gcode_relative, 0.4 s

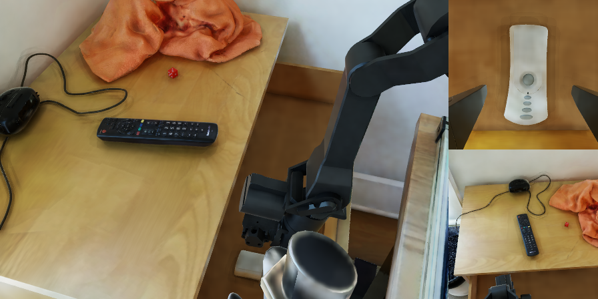R 292 76 -151, 19 2 -98, 16 -99 1, 86. Camera 236 430 503, 29 -62 -73, -91 -42 0

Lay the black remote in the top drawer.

G91 G1 X1.5 Y-0.4 Z83.3 A0.2 B-1.0 C0.2 S86.0
